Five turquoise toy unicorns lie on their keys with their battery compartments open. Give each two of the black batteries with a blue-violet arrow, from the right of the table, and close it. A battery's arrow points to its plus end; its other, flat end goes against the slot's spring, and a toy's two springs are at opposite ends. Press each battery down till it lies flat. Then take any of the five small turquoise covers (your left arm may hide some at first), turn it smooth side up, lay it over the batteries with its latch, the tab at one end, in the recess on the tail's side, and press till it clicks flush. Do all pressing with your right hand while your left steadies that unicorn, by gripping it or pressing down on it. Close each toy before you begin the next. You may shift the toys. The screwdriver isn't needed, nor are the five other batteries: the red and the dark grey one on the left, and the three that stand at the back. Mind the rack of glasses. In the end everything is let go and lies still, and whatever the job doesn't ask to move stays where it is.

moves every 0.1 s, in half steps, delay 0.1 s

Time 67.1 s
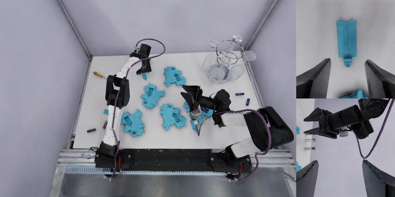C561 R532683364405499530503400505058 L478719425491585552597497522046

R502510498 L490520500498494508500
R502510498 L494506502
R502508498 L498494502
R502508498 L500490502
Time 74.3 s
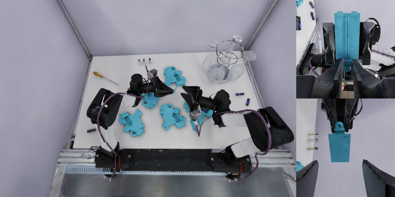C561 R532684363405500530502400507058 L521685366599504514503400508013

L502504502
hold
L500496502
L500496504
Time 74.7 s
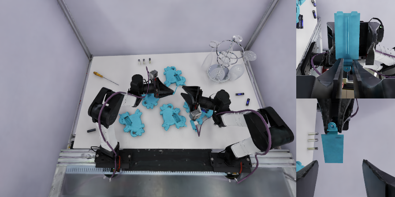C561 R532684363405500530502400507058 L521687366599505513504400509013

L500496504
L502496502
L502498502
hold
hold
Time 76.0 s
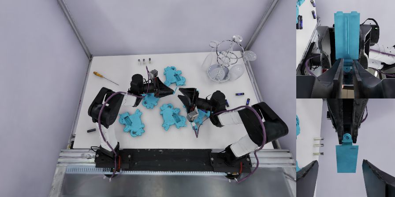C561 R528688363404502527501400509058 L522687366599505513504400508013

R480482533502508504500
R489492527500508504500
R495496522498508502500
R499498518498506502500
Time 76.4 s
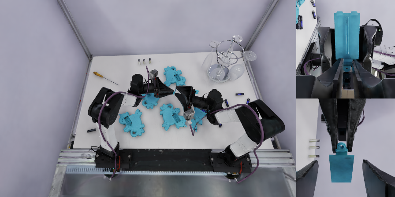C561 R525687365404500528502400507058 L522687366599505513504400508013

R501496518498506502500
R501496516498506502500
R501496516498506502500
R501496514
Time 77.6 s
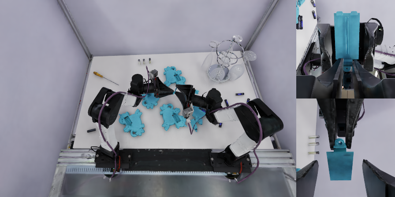C561 R525687368405500531503400508052 L522687366599505513504400508013

R500500498500498500460
R500500498500498500473
R500500498500498500473
R500498498500498500473
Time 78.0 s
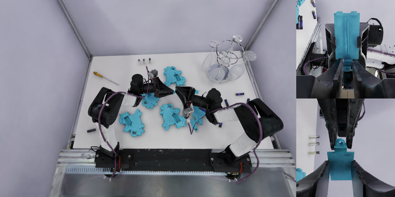C561 R525687368405500531503400508028 L522687366599505513504400508013

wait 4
L500500500498500500516
L500500500498500500516
L500500500498500500515
hold
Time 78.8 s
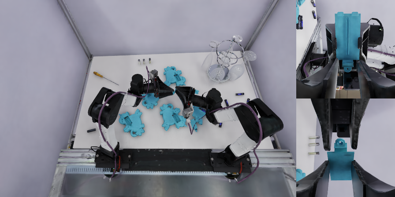C561 R525686367405500531503400508028 L522687366599505513504400508027

hold
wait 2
R516512493486504497490
R533522488470508493490
R549530482447516491490
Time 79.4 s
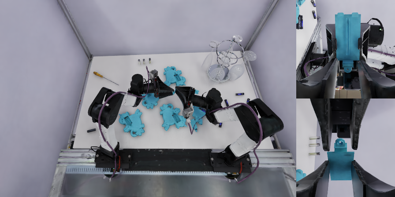C561 R525686367405500531503401510028 L522687366599505513504400508028

R559544475429524485490
R565562469415530482490
R568582467403536479490
R577590470397544477490
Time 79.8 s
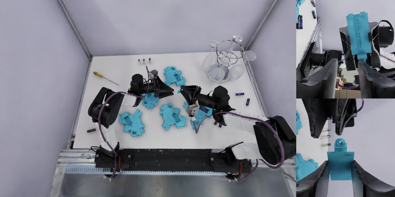C561 R532683364408509537502405530028 L522687366599505513504400509028

R581582474397548475490
R589574472397554473490 L480506509512498501500
R596572465394558471490 L463510516524494505500
R604574461390564469490 L480528503553486513500
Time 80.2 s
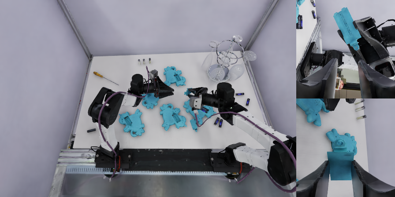C561 R542686363418534547506424565028 L521687366599505513504400508028

R608574457390568465490 L501542484577480522500
R608578459394572463490 L540552458594480533481
R604588459396576459490 L564548451604482541481
R594600459402576455490 L580540464612484547486
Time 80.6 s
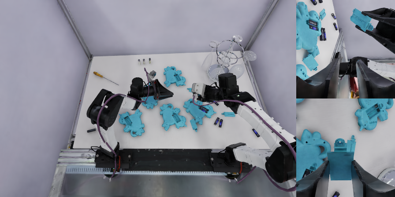C561 R555690362439564547523457587028 L523693364597509522514403479016

R586602462407576450490 L579544480613484551500
R568598467419572450490 L578548500613482555500
R553592471429566449490 L579542512613484557500
R527580479446548457490 L583536522615488554500
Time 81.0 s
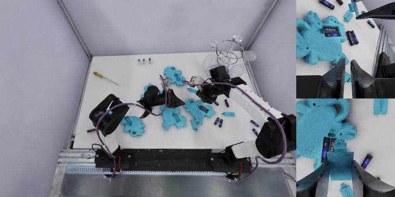C561 R565703361469590530549488586028 L538700355594517529532430436008

R511568487458532464490 L583544524613490555500
R509562486475520475490 L563558519597492551500
R511562483483510483490 L545558516584494546500
R511546481491504488490 L521552515558496531500
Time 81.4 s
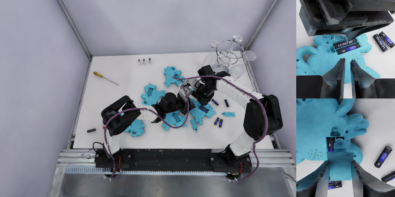C561 R566713361485598516561497579028 L553707354590523537542476412008

R509538484494502490490 L511548511539498520500
R509532482492500490490 L503526514524498509500
R507528484492498492490 L503502512518498501500
R507526482492498492490 L503480512514498495500
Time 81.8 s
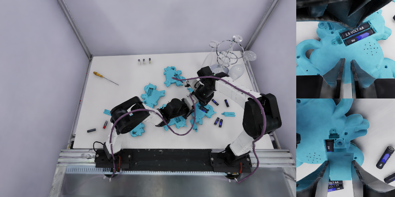C561 R566715361487598516563496577028 L554718354586529541544496410008

R507524482494496492490 L504474510512498493500
R507522484494496492490 L504476508510500494500
R505516488496498494490 L504478506510500494500
R504508496 L504480504508500494500
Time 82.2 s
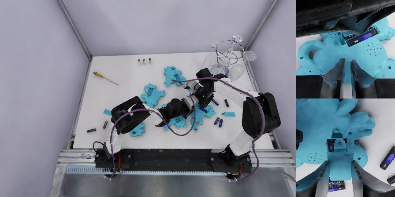C561 R566718359489599513563497578028 L554717355586528542544499410008

L502484504504500496500
L500492500
L500496500
hold
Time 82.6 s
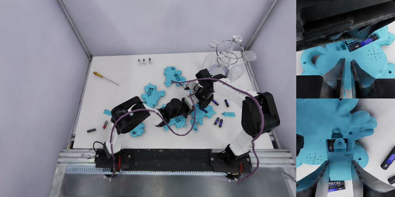C561 R567719358490599512563496578028 L555715356587525543544500410008

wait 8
R500502498498498500490 L496510498498498502500
R500508496494496500490 L494524496498498504500
R500514496492496498490 L492532496496498506500
R500522494490496498490 L492540494494498508500
R502526492488498497490 L484562491491498514500
R502524492488498497490 L473586485487498523500
R502524492488498497490 L465606480483498529500
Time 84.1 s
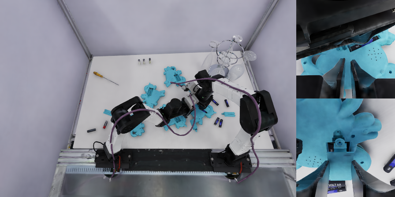C561 R567722358492599509562498578028 L555715356587525543544500410008

R500522492488498499490 L457624474480498535500
R498518494492498500490 L459612476481498531500
R496516498494498500490 L465592480485498527500
R496516498494498500490 L469582481487498523500
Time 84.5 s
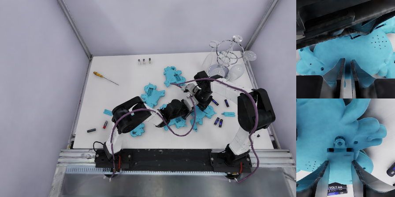C561 R567724357493600506562500578028 L553721355585531542545500411008

R498516498494498500490 L469584479487498523500
R498516498 L469584481487498523500
R498516498 L469584479487498523500
R498514498 L469582481487498523500
R498516498 L469580481487500523500
R498516498 L469580481485500525500
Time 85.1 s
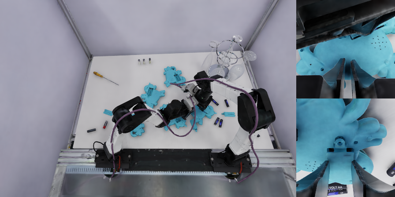C561 R567724357493600506562500578028 L553721355585531543545500411008

R498514498 L469580479485500525500
R498508502498498500514 L469580479485500525500
R496500504500498502510 L467580482485500525500
R496486508506498504509 L469580481485500525500
R495470512510498506500 L467580482485500525500
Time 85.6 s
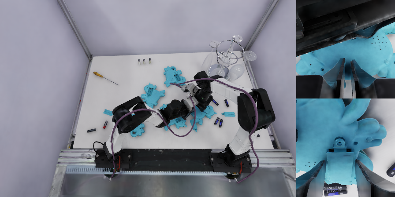C561 R567724357493600506562500578038 L553721355585531543545500411008

R494462510510500506500 L469580479485500525500
R492456510510502506500 L469580479485500525500
R492462508508502504500 L469580481485500525500
R494472506 L467580482485500525500
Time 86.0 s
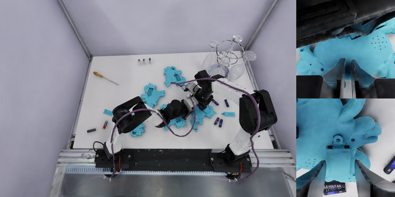C561 R567721358491599509562498578038 L553721355585531543545500411008

R494476504 L469580479485500525500
R494476504 L469580481485500525500
R494476504 L469580481485500525500
R496478504502502502472 L469580481485500525500
R496482504502502502472 L469580479485500525500
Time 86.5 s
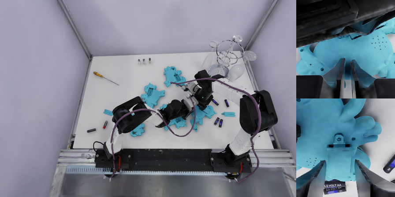C561 R567721358491599509562498578034 L553721355585531543545500411008

R496494502498502502481 L469580481485500525500
R498510498494502500500 L467580482485500525500
R502522494490500498500 L469580481485500525500
R502530492488500497500 L469580479485500525500
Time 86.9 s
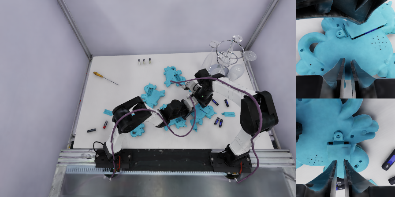C561 R567719358491599510562498578010 L553721355585531543545500411008

R504538492486500495500 L469580479485500525500
R504544490484500495500 L469580481485500525500
R503546488484500495500 L469580481485500525500
R501548484484500497500 L469580479485500525500
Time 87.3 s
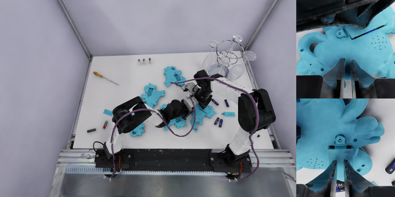C561 R567722357493600506562500578010 L553721355585531543545500411008

R501552482484500499500 L469580481485500525500
R501562476482500499500 L469580481485500525500
R501560476482500499500 L469580479485500525500
R501556476484500499500 L467580482485500525500
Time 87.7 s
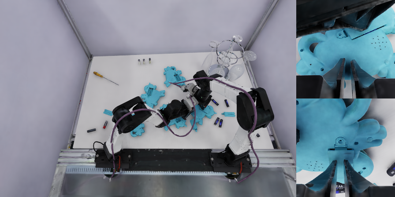C561 R567724357493600504562501578010 L553721355585531543545500411008

R501550476486500499500 L469580479485500525500
R501550476486500499500 L469580481485500525500
R501550476486500499500 L469576481487500523500
R501550478486500499500 L469576481487500523500
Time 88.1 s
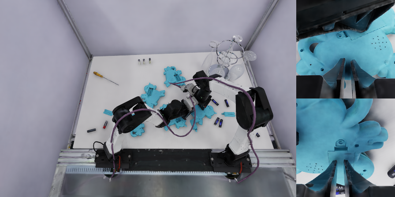C561 R567724357493600504562501578010 L553721355585530543545500411008

R501550478486500499500 L469576481487500523500
R501550478486500499500 L469576481485500523500
R501550476486500499500 L469576481485500523500
R501504488494500500500 L479546487491500516500
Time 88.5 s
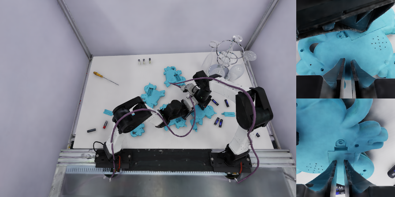C561 R567724357493600504562501578010 L553721355585530543545500411008

R500460502502500500500 L488516493494500508500
R508440494 L496486498498500502500
R515422487498500498500 L506458502502500494500
R544428468498500498500 L498450494506510506500
R572444452496500494500 L489442489513520517500
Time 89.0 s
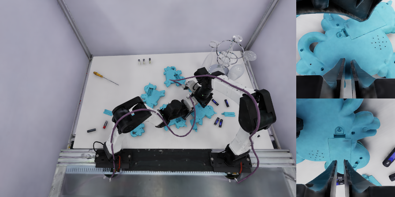C561 R567716358492600506562500578010 L553721355585531543545500411008

R609470429494500492526 L467432484531546529500
R638490411492500490526 L451418482550570534500
R654508404488500491519 L435410487563590523500
R658514410486498491500 L418418492569598515500
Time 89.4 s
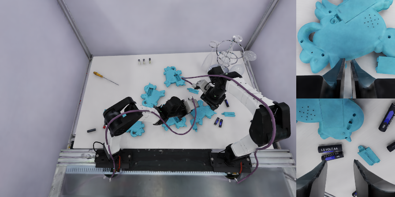C561 R581708349494599509566498575035 L546718352585544531526515405008

R651516431488496491500 L409436484570602503500
R643518443488492493500 L409448476570606493500
R636518459488492493500 L415446476571600477500
R633520470488492495500 L417436482574596460500
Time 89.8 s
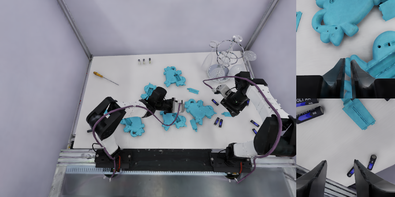C561 R605708341498600507571496570036 L530714353588546507486540410008

R633528481488494497500 L429448487568580453500
R636534493490494496500 L439460491560566449500
R620552504492498496500 L463486488542548458500
R605566509498500496500 L479514489525532469500
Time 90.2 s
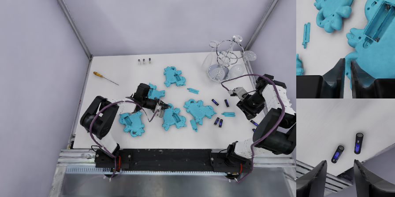C561 R625710337499600503575499567036 L516713355593536489468563429008

R564574505496498498500 L497506488517522477500
R534574500494496500500 L506484496515516479500
R512558495494494500500 L510458504517512479500
R505544488494496502500 L510454508517510479500
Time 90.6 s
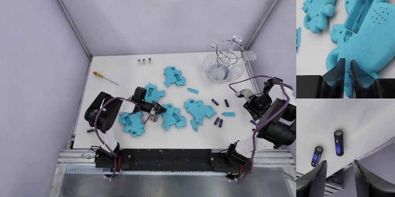C561 R635718338500600502576498565036 L513720352593532482465566433008

R503532488494496502500 L508458508513508481500
R503526488494496502500 L506460508511508483500
R501526486492496502500 L506466506509508486500
R501526484492496502500 L504472504508506490500
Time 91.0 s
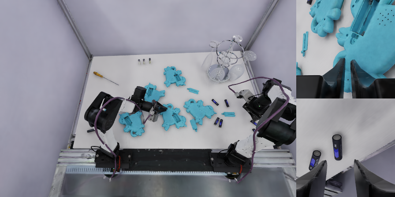C561 R635719338501600503575498566036 L514718353594529482466570437008

R499524486492498502500 L506478504506504494500
R500516490 L504482504504502496500
R502506496 L502486506
L502488508
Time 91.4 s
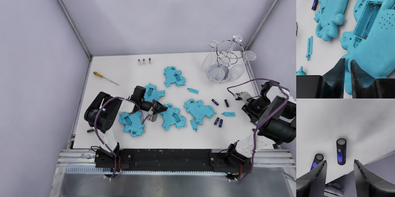C561 R635722337499600500574501567036 L514716352594526479467572438008

L502494508
L500500504
hold
L498504500
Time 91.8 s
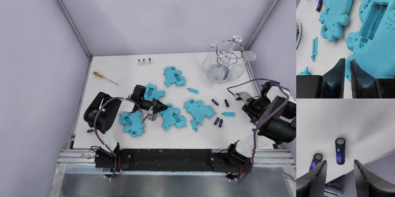C561 R635722337500600500574500567036 L515714353595525480468573440008

L498504500
L498504500
L498504500
L498504500
L498504500
L498504500
hold
R498512500 L498516496496498504500
R498522500 L496530494492496504500
R498530500 L496538492490496506500
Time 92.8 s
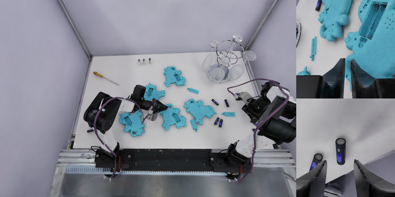C561 R635723337500600499574501567036 L514714353595525480468573439008

R500532504 L494546492488496509500
R502528508 L487564487481494515500
R504524510 L481574481477492519500
R504518510 L475580477473490523500
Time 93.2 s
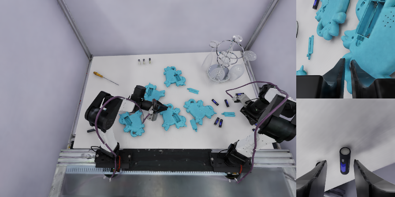C561 R634727336499600498574502567036 L514717354594526480467571438008

R504514510 L471584471471488527500
R502510508 L475570473475490523500
R502506506 L479556477479492517500
R500504506 L479556477479492517500
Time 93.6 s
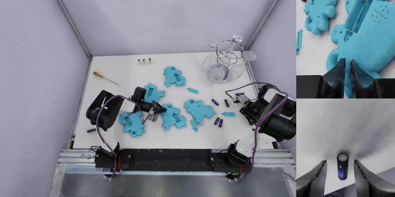C561 R635729336499600499574501567036 L513721353594529481465567434008

R500502504 L479556477479492517500
R500502504 L479556477479492517500
R500502504 L479556477479492517500
L481554479481492517500
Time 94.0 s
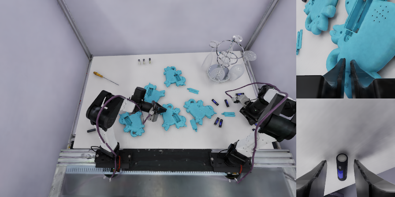C561 R635729336500600499574501567036 L513721353594529481466567434007

L483550479481494517500
L483550479481494517500
L483550479479494517500
L483550479479494517500
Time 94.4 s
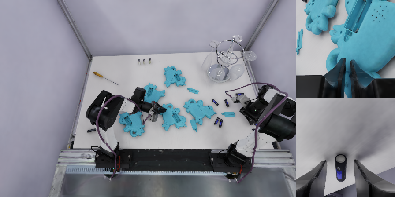C561 R635730337500600500574500567036 L513721353594529481466567434007

R500500500500502502464 L483552479479494517500
R500500500500500500464 L483550479479494517500
R500500500500500500477 L483550479479494517500
R498500500500500502488 L483550479479494517500
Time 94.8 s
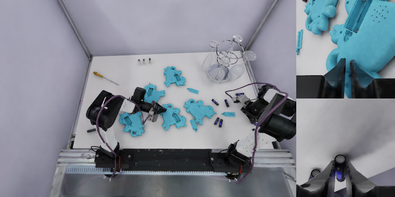C561 R635730337500600499575501567013 L513721353594529481466567434007

R500500500500500500488 L483550479481494517500
R500500500500500500488 L483550479479494517500
R492474492496502502490 L483550479479494517500
R485450483492504504490 L483550479481494517500
R472416491498510500490 L483550479479494517500
R460384506508516494490 L483550479481494517500
R417386524517520487490 L483550479479494517500
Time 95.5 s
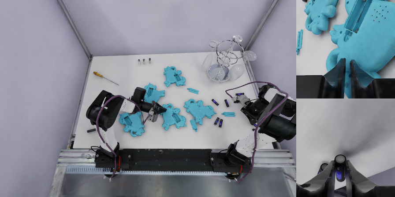C561 R633726335498600496576504564013 L513721353594529481466567434007

R377404528521522485490 L483552479479494517500
R343442522520524491490 L483550479481494517500
R330472512518526495490 L483550479479494517500
R332490504516530499490 L483550479479494517500
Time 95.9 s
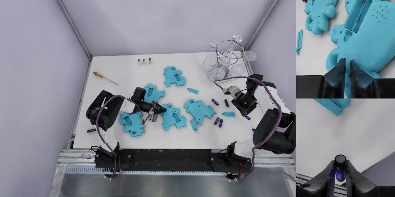C561 R613713341504600509578492562013 L513721353594529481466567434007

R336494508520532501490 L483550479479494517500
R337490516524532503490 L483550479481494517500
R337490524530530507490 L483550479481494517500
R335488532531530511490 L483550479479494517500
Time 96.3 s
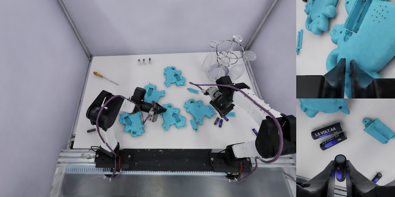C561 R586713341503599513581490558013 L513721353594529481466567434007

R332488538531528517490 L483550479479494517500
R328484546529528521490 L483550479481494517500
R318478555531526527490 L483550479481494517500
R315474557532522531490 L483550479479494517500
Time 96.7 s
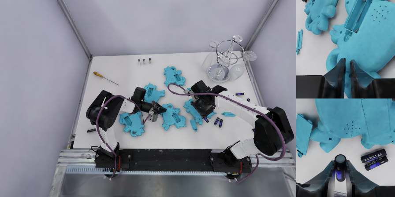C561 R560715341499598519584490553013 L513721353594529481466567434007

R312474555530520533490 L483550479479494517500
R330480550526516533490 L483550479481494517500
R346482548522514533490 L483550479481494517500
R388494540517510525490 L483550479479494517500
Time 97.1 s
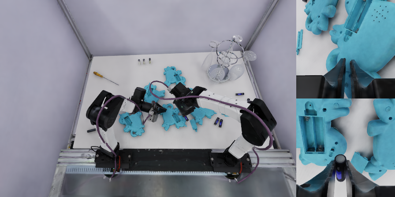C561 R535716344490596526587496548013 L513721353594529481466567434007

R420504534515508519490 L483552479479494517500
R445498529513504515490 L483550479479494517500
R461488526513502511490 L483550479479494517500
R469480524513502511490 L483550479481494517500
